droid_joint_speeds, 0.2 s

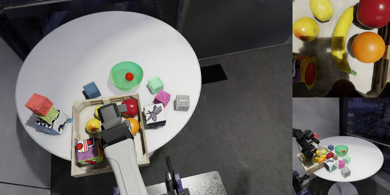R joints 8 96 76 -51 -1 8, 333 53 81, 32 6 -94, 1 -100 -6, 44. Camera 150 1 766, 47 -12 -88, -25 -97 0

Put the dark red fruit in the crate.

[0.03, -0.01, -0.27, 0.25, 0.02, 0.03, 0.49]
